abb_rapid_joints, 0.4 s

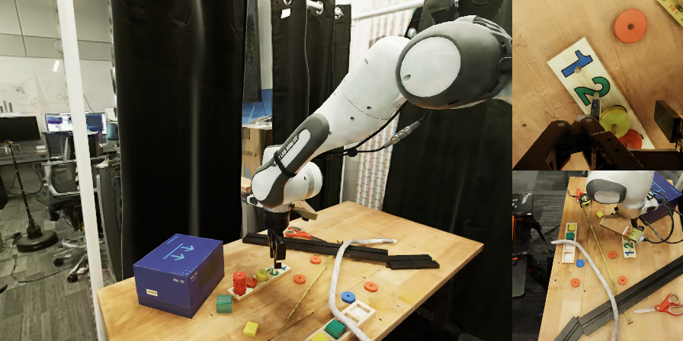R joints -4 34 -3 -105 5 139 -65, 644 -78 72, 1 1 -100, -81 58 0, 52. Camera 143 480 537, 70 -67 -24, -70 -71 -2
MoveAbsJ [-4.3,33.8,-3.2,-105.3,4.7,139.4,-64.9], vmax, fine, tool0;
g_MoveTo 51.9;

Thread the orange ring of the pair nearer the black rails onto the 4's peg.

MoveAbsJ [-5.0,32.2,-7.6,-114.0,8.9,146.2,-51.2], vmax, fine, tool0;
g_MoveTo 52.3;
